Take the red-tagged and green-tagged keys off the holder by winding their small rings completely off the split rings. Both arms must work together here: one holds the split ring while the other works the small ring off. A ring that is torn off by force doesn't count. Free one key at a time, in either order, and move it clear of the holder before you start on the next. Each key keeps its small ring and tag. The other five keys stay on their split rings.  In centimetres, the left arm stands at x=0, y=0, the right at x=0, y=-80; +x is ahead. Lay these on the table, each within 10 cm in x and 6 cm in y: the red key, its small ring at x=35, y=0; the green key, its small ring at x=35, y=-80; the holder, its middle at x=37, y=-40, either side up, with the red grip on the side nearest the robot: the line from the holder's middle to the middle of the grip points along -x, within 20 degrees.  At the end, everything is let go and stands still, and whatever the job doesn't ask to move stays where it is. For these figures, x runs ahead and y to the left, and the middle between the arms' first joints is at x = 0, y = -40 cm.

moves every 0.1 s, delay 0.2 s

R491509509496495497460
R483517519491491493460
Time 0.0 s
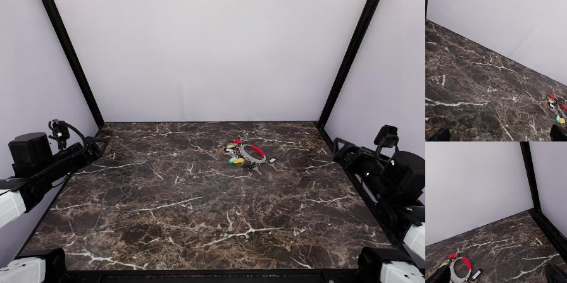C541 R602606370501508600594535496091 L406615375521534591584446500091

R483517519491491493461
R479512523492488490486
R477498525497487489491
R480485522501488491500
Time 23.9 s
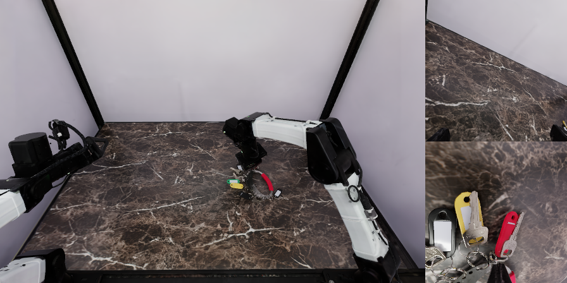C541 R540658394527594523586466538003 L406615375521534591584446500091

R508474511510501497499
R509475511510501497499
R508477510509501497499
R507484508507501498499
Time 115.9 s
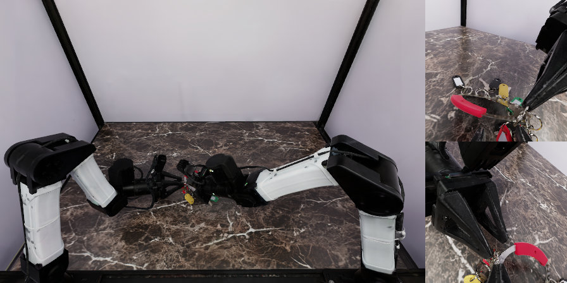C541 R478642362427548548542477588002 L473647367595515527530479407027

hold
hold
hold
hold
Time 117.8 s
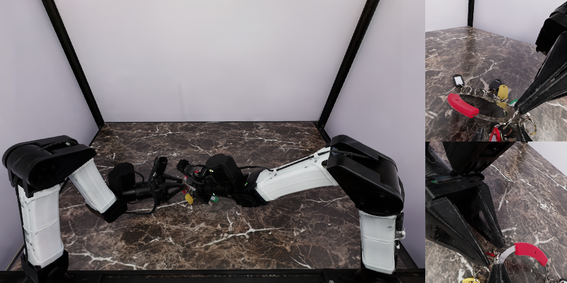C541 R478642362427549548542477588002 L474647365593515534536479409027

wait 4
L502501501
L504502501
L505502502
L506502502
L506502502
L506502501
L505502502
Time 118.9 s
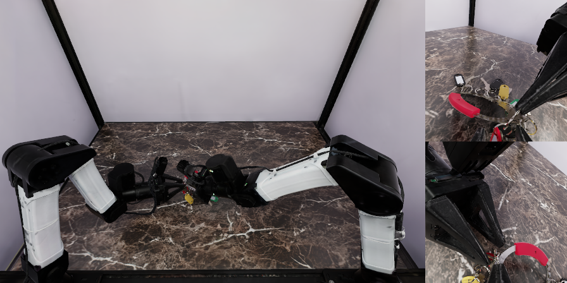C541 R478643362427549548542477588002 L474647365593516534537479410027

L505502502
L505502502
L505502502
L505502502
L503503501
L501505500
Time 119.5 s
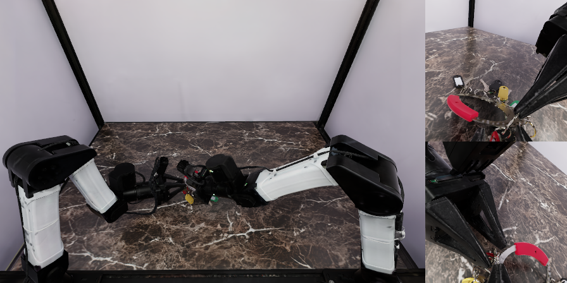C541 R478643362427549548542477588002 L475646365593515534537479409027

L500505500
L500503500
hold
hold
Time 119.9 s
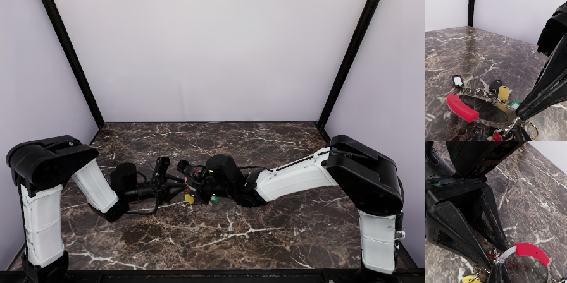C541 R478643362427549548542477588002 L476648365593516534537479409027

hold
L502499500
L503499500
L503499500
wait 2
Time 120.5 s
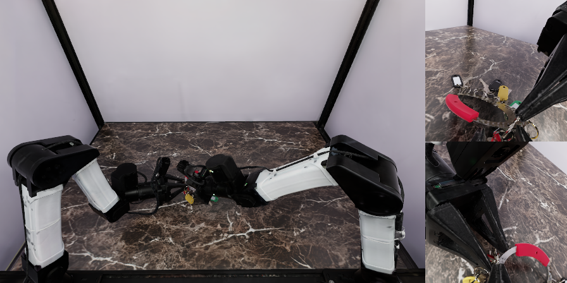C541 R478643362427549548542477588002 L476648365593516534536479409027

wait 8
L500500500500500500495
L500500500500500500495
L499500500500500500495
L499500501500500500495
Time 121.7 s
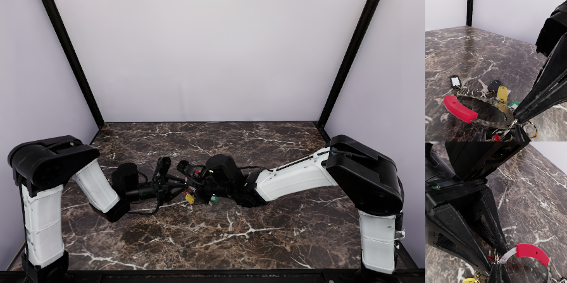C541 R479643362427549548542477588002 L477647365593516533536479409024

L499500501500500500495
R499499498 L499500501500500500495
R499499499 L499500501500499500495
L499500501500499500495
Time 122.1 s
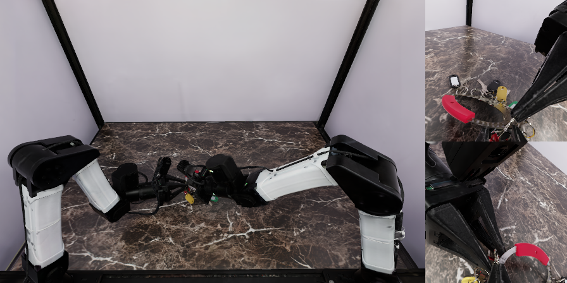C541 R479643362428549548543477587002 L477648365593516533536479409019

L499500500500500500509
hold
hold
hold
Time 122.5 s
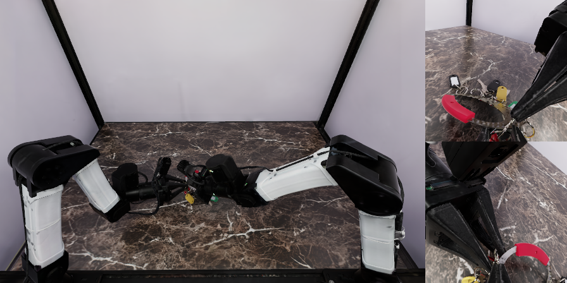C541 R479643362428549548543477587002 L477648365593516533536479409019

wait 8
R500499499500496500499 L499500500502507501500
R500499500500493500499 L499499499505515502500
R500499500500489500499 L498499499507522503500
R500499500500487500499 L498498498509526504500
R499499498500486500499 L498498494511528504500
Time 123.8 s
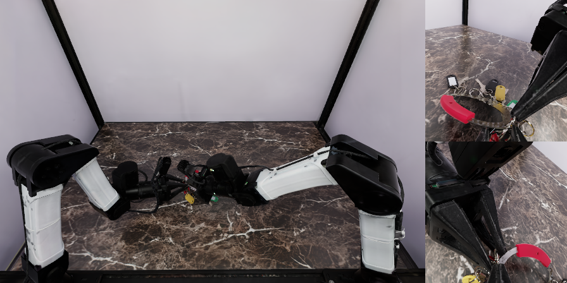C541 R479643362426549546540477589002 L477648365595516528531480407019

R499499497500486500499 L498500491510530504500
R498500496500485499499 L497500489510530504500
R498500496500485499499 L495500488509530505500
R497500496500484499499 L494500487512517504500
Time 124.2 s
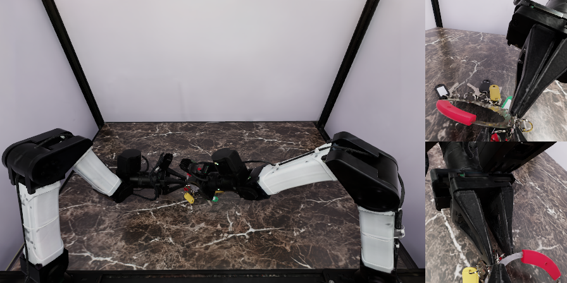C541 R479643363421549537530478593002 L477647367598518506508490401019

R497501495499484499499 L493500486515505504500
R497502494499484499499 L492501485518494502500
R499503496499485498499 L494499490521489502500
R501501501500486498499 L497496498524485501500
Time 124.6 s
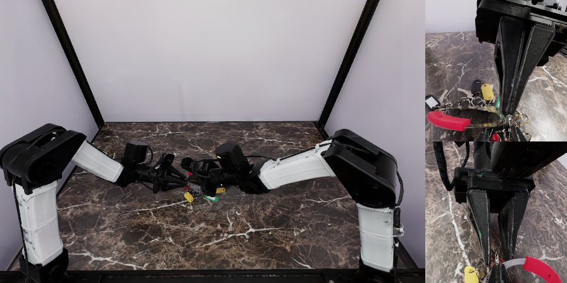C541 R479642363416548526517478596002 L477646365597522493493501400019

R503500504500487498499 L499495502526484501500
R503500505500488499499 L499494503526482501500
R503500505500488499499 L499493503526482501500
R503500505501492499499 L499493503520486500500
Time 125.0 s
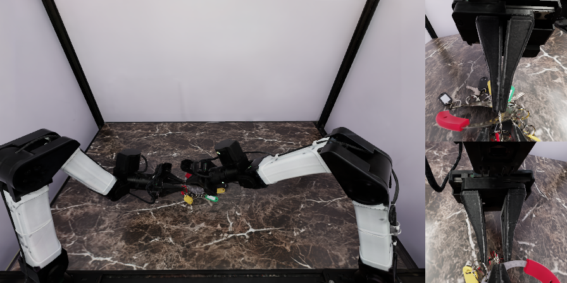C541 R478643361413548512502479598002 L475647363597524510505520402019

R503499505501495499499 L498492505514491500500
R503499505 L498492504509495499500
R503500504 L498494502506498500500
R503501503 L499496499505499500500
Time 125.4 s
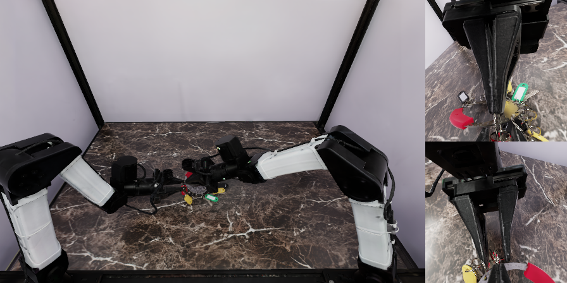C541 R478642362412547505494478597002 L475647364594523525516535408019

R503502502 L499497498504500500500
R503502502 L499497498503500500500
R503503502 L499497498
R503503502 L500498499
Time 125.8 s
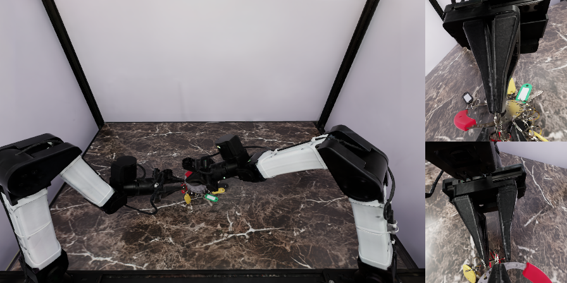C541 R478642362412547504493478597002 L475646364594522526517538409019

R503504502
R502504501
R501503501
R501503501
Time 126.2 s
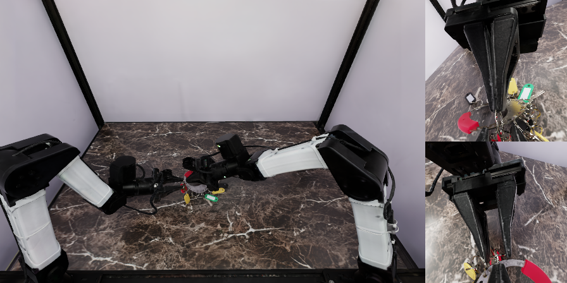C541 R478642363412548504492479597002 L475645364594522528518539410019

R501502501
R501502501
R501502501
R501502501
R501502501
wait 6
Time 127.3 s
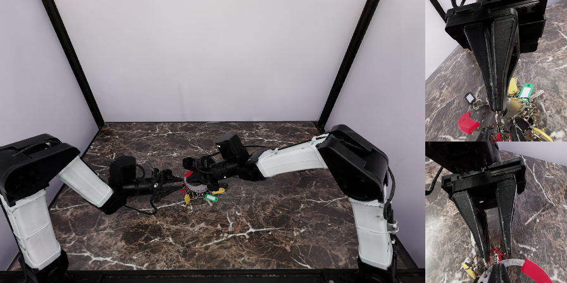C541 R478642363413548504492479597002 L475645364594522528518539410019

hold
hold
hold
hold
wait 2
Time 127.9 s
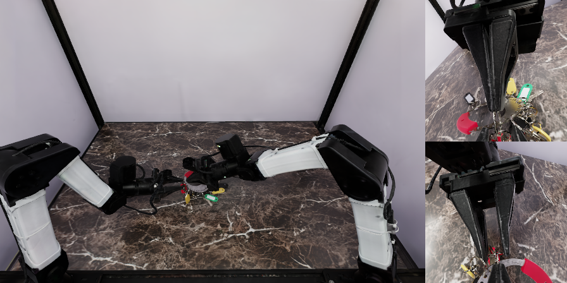C541 R479642363413549504493479597002 L475645364594522527517539409019

hold
hold
hold
hold
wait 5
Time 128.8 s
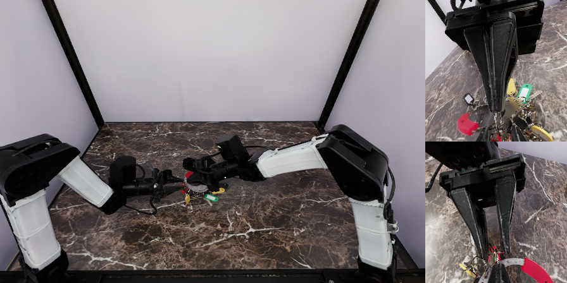C541 R479643363413549504493479597002 L475645364594522527517539409019

hold
hold
hold
hold
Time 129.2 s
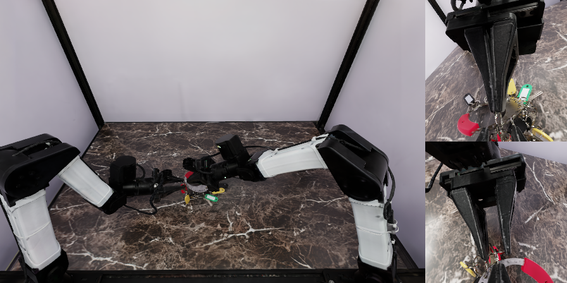C541 R479643363413549504493479597002 L475645364594522527517539409019

L499500499
L500500497
L499500497
L498500497
L498499497
L498499497
L498499497
L498500497
L498500497
L498500497
L498500497
L498500498
L499501499
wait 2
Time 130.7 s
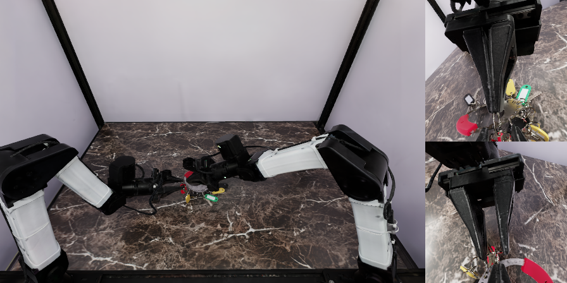C541 R479642363412548504493479597002 L475645363594521527517539410019

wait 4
L498501500
L498501499
L498501500
L498501500
hold
hold
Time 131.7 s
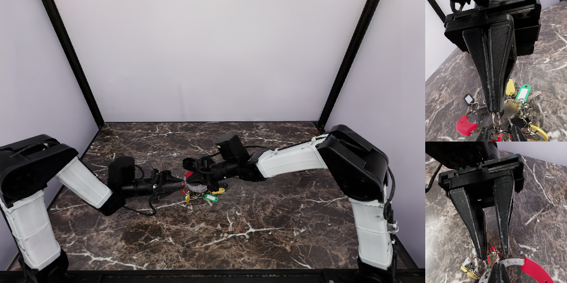C541 R478642362412548503492479597002 L474645363594521527517539410019

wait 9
L499501499
L498501499
L498501499
L498501499
hold
hold
hold
hold
L498501499
L497500499
L498500500
R501500502 L498501501
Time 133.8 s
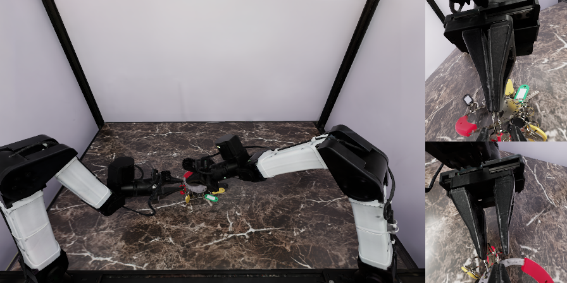C541 R478642362412548503492479597002 L474645362594521526516539409019

R501500503 L499501502
R501500503 L499501502
R501500503 L499501502
R501500503 L499501502
R501500503 L499501502
R501500503
R501500503
R501500503
R501500503
R501500503
R501500502
R501500503 L499500502493497498500
R501500502 L499500502486496496500
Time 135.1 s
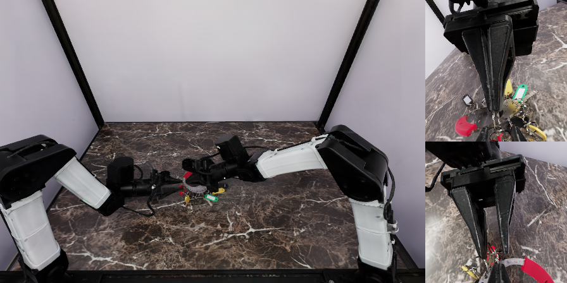C541 R478642361412548503491479597002 L474645362594521526516539409019

R501500502 L499500502479494495500
R501500502 L499500502475493493500
R501500502 L499500502472493493500
R501500502 L499500502471493492500
L499500502471493492500
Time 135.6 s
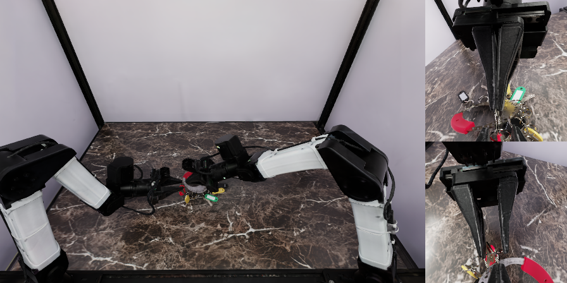C541 R478642362412548503492479597002 L474645362594521526520525405019

L500500502470493492500
L500500502477494494500
L501500501484496496500
L501500501491498498500
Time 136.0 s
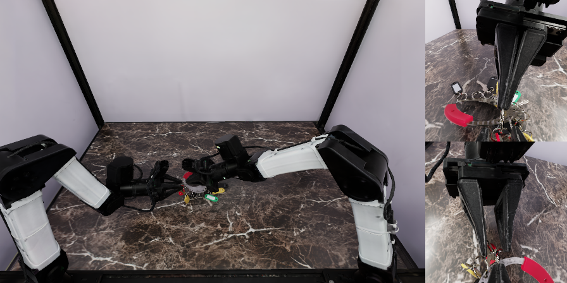C541 R478642362413548503492479597002 L473645362594522526527500404019

L501500501494499498500
L501500501496499499500
L502500500497499499500
L502500500
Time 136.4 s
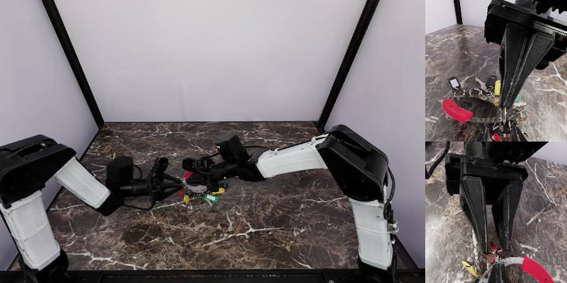C541 R478642362413549503492479597002 L473645363594522526529492405019

L502500500
R494496492500497502499 L503498500
R487494481500493503499 L503498499
R486493480500493503499 L503498499
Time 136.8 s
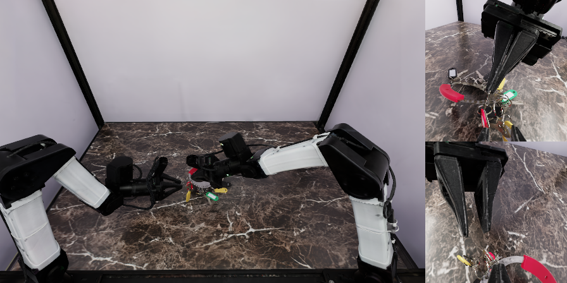C541 R482644368415551510499479598002 L473646363594522527530488405018

R488493482500493503499 L503498500
R491493487500495503499 L502498501
R495494494500496503499 L502498501
R498494499500498503499 L502498501
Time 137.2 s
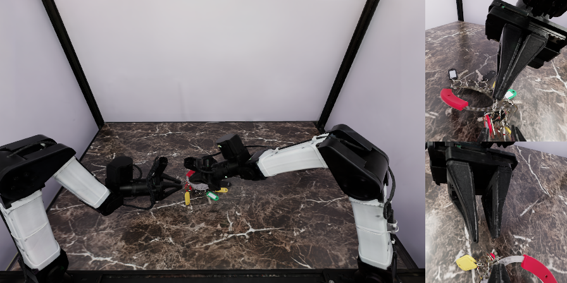C541 R480644364414551507495479598002 L473646363594523527530488405018

R499495501 L502498501
R498495502 L502498501
R499496502 L502498500
R499497503 L501498501
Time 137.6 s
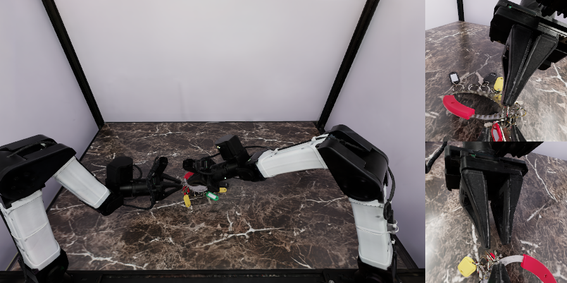C541 R479643362413550504492480598002 L473646363594522527530488405018

R500498502 L501498501
R500499502
hold
hold
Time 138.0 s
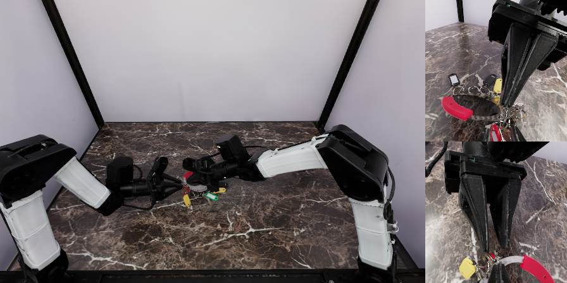C541 R479643362413549504493479598002 L473645363594522527530489405018

hold
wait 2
L495498493492499500514
L490497485484499501507
L487498478477497501500
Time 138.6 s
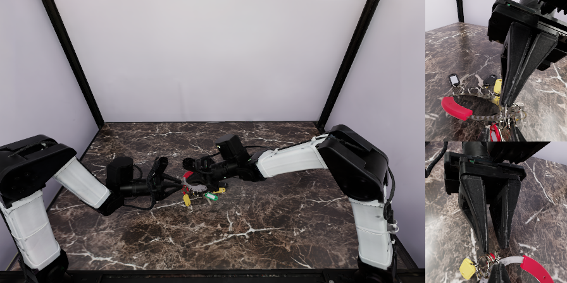C541 R479643362413549504493479597002 L473645363594522527530489405022

L485500472472496501500
L488508470468495502500
L490517471465493503500
L495521472464492503500
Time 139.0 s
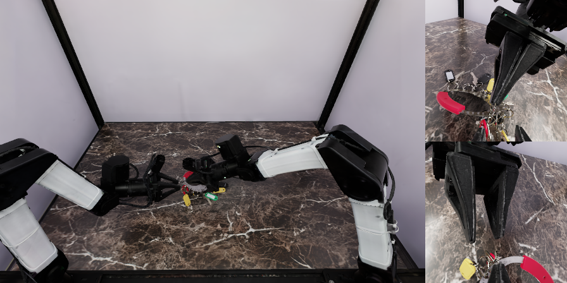C541 R479643362413549504493479597002 L471642359593524526532477408026

L498522473464490503500
L503522477465489503500
L505521480466487503500
L508520483468487502500
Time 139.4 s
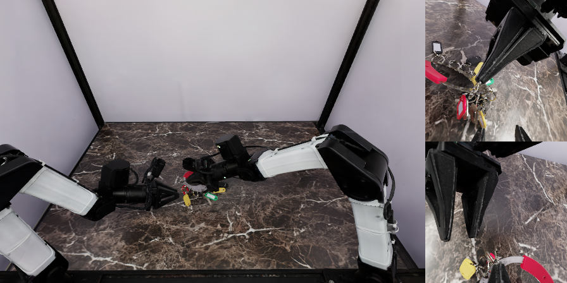C541 R479643362413549504493479597002 L472646352592532523537453420026

L507519486471487502500
L506518490475487503500
L504518493478489503500
L503517495481490503500
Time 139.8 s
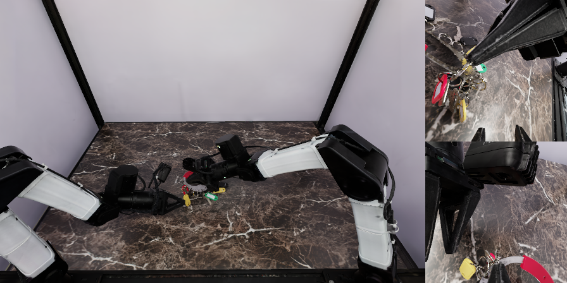C541 R479643362413549504493479597002 L476649347590538522543435437026

L502514497484492503500
L504511497486493502500
L505508498488493502500
L506508498488494502500
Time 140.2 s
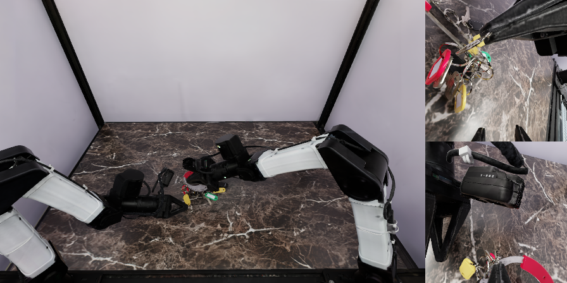C541 R479643363413549504493479597002 L478653345587544522549427452026

L504507499491495502500
L501505501493496501500
L499505501495497501500
L498503500496498501500
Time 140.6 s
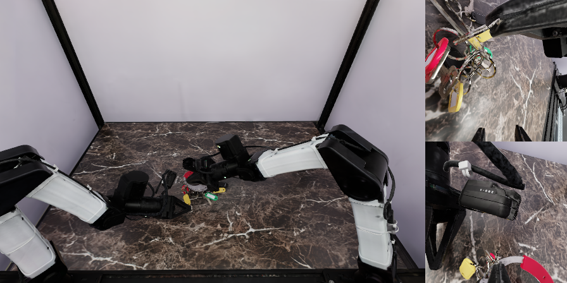C541 R479643363413549504493479597002 L480654344586545522550424458026

L498503500497498501500
L498502500497498501500
L498502500
hold
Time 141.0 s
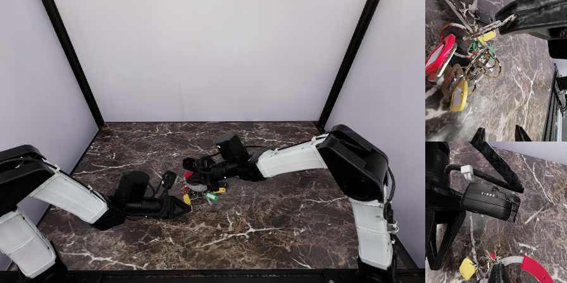C541 R479643363413549504493479597002 L480655344586546522551424461026

hold
hold
hold
L501498501
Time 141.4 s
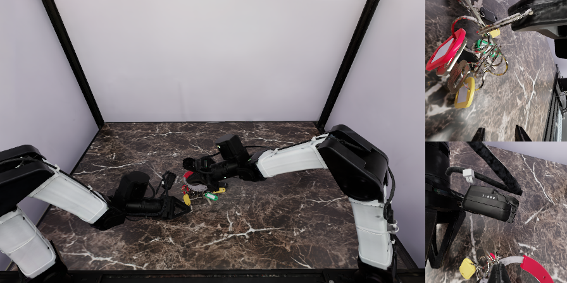C541 R479643363413549504493479597002 L479656344585548522553423463026

L501497501
L501497501
L496494501498506499500
L491491502495511499500
L492491500495512499500
L488491497494516499500
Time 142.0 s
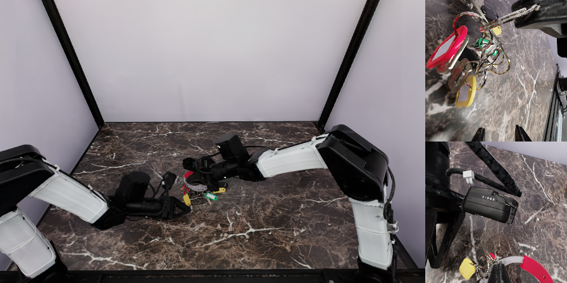C541 R479643363413549504493479597002 L479655345585548520552423464026

L488494489492520499500
L487495487491521499500
L487494488492519498500
L489496483492518498500
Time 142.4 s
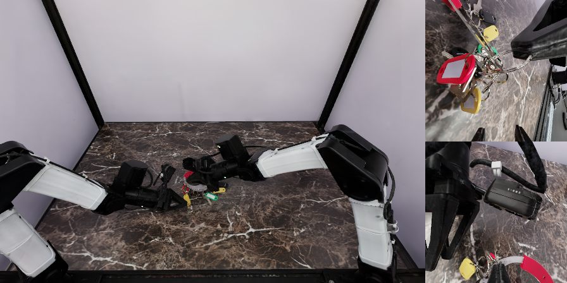C541 R479643363413549504493479597002 L476652348587549511549421464026

L490498482492517498500
L492500484493514499500
L494501486495510499500
L496504487495508499500
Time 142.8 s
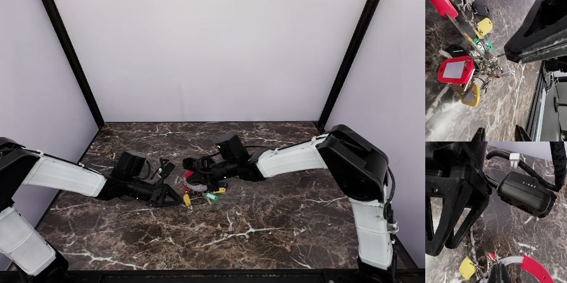C541 R479643363413549504493479597002 L473649348588548498544419462026

L496505488496506499500
L497504491496505498500
L498503493497504498500
L499503494497503498500
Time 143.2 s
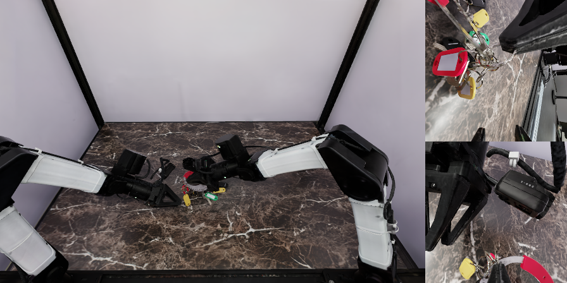C541 R479643363413549504493479597002 L473649346587549493543418461026

L499502496498502498500
L500500497
hold
hold
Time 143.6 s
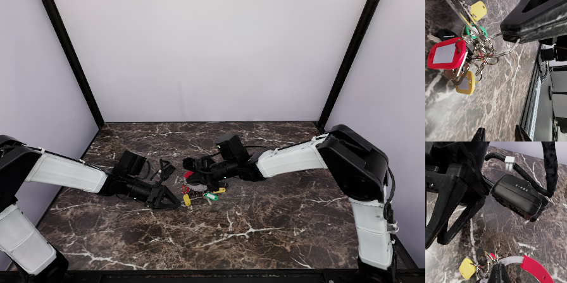C541 R479643363413549504493479597002 L472650344588547490540417462026

hold
hold
L496500505507499498500
L493499509514498496500
L490498513521497493500
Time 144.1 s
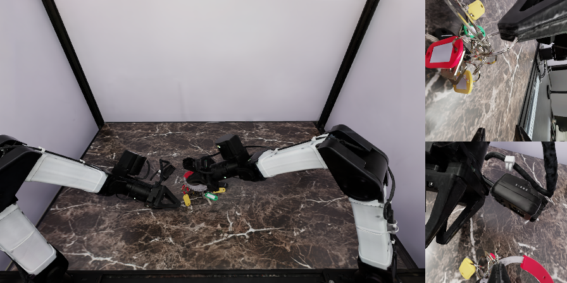C541 R479643363413549504493479597002 L472650344588546489539416462026

L489494516526496492500
L491489520529496491500
L493484523532496490500
L493483524533495490500
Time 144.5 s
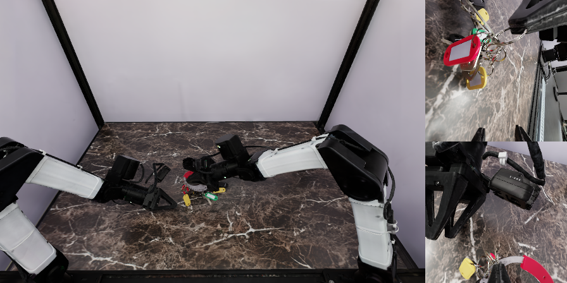C541 R479643363413549504493479597002 L469652346590543497537419454026

L493484523534495491500
L494486523533494492500
L495488524533494493500
L497490525533492495500
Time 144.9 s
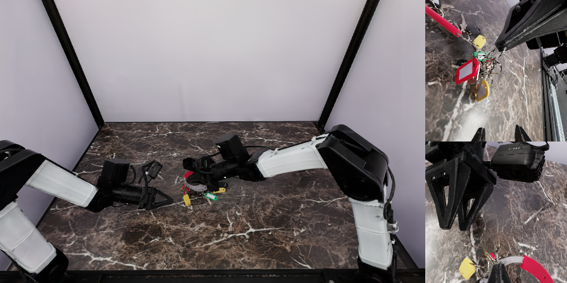C541 R479643363413549504493479597002 L466650350593534509532430436026

L498490526533490496500
L502490528534488497500
L506490528532487498500
L505490524526489499500
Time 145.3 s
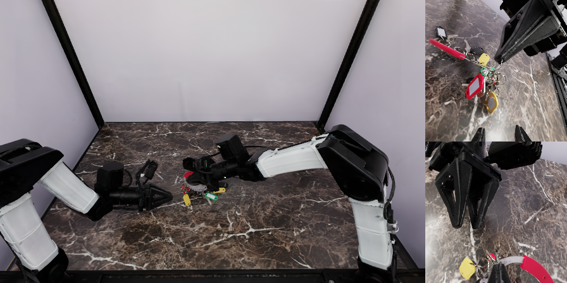C541 R479643363413549504493479597002 L465650354594526520531447421026

L507488519522490499500
L507488517518490499500
L508492515515490500500
L508495514513491501500
